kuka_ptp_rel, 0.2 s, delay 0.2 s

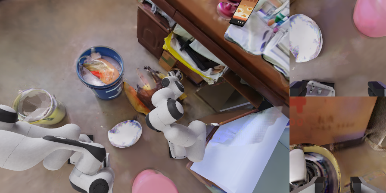R joints -104 -53 115 -143 -12 174 145, 511 -428 71, 33 -65 -68, -89 -45 0, 32. L joints -115 -48 -5 -161 -4 113 13, -147 144 305, 0 0 -100, -100 -10 0, 78. Camera 33 42 1200, 28 -13 -95, -3 -99 12

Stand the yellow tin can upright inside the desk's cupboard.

R: PTP_REL {A1 0.16, A2 0.19, A3 -0.08, A4 -0.09, A5 0.04, A6 -0.20, A7 0.04}
R: GRIP(0.0)
L: GRIP(78.0)
